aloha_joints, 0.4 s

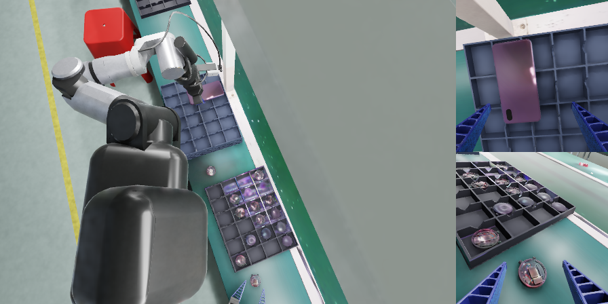R joints 2 -63 31 -77 24 -54 -54, 278 -263 47, 40 84 -37, 91 -34 24, 70. L joints 60 36 54 -138 70 76 92, 77 498 161, 28 14 -95, 22 -97 -7, 103. Camera 182 20 1007, 0 25 -97, 100 -1 0
[1.051, 0.634, 0.943, -2.405, 1.215, 1.321, 1.613, 1.00, 0.035, -1.104, 0.536, -1.338, 0.417, -0.948, -0.949, 0.67]

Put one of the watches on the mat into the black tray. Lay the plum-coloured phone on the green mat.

[1.032, 0.498, 0.879, -2.290, 1.206, 1.177, 1.770, 1.00, -0.222, -1.251, 0.741, -1.405, 0.616, -0.902, -0.632, 0.62]
